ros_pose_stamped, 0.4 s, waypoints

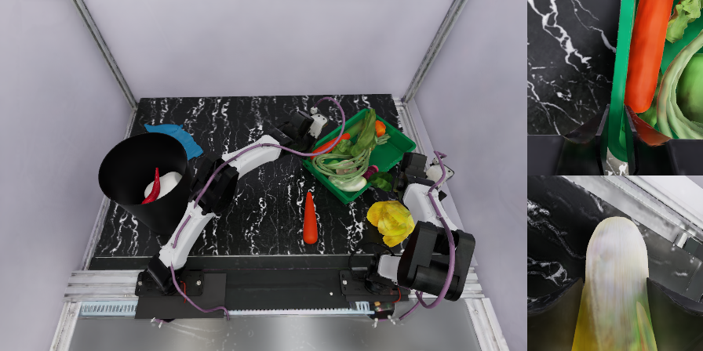R 222 -456 75, 21 -65 -73, -86 -49 18, 64. L 449 -136 60, 50 -53 -68, -71 -70 3, 16. Camera -183 8 936, 52 1 -86, 0 -100 -2
right_pose: {position: {x: 0.2218, y: -0.4559, z: 0.0746}, orientation: {x: 0.820, y: -0.439, z: 0.267, w: 0.253}}
right_gripper: {position: 0.0638}
left_pose: {position: {x: 0.4487, y: -0.1364, z: 0.0599}, orientation: {x: 0.848, y: -0.350, z: 0.363, w: 0.165}}
left_gripper: {position: 0.0156}

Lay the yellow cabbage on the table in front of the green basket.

right_pose: {position: {x: 0.2214, y: -0.4555, z: 0.0714}, orientation: {x: 0.822, y: -0.440, z: 0.263, w: 0.249}}
right_gripper: {position: 0.0242}
left_pose: {position: {x: 0.4506, y: -0.1364, z: 0.0609}, orientation: {x: 0.847, y: -0.351, z: 0.363, w: 0.165}}
left_gripper: {position: 0.0000}
